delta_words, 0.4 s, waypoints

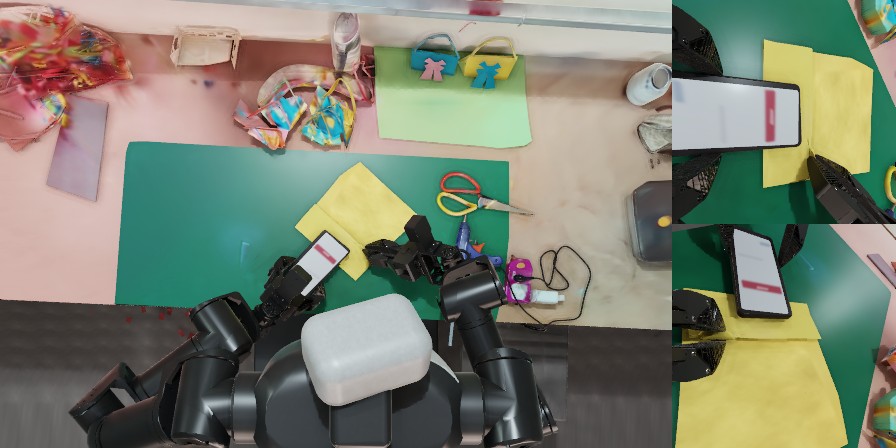R 77 1464 29, -70 69 18, 60 43 67, 9. L -65 1466 -24, 39 82 42, 74 -1 -67, 82. Camera 1486, 0 100 6, 100 0 0

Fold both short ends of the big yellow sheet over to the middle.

R right 2 up 1 away 3 tipaway 0 close 9 L right 1 up 6 away 8 tipaway 1 close 41
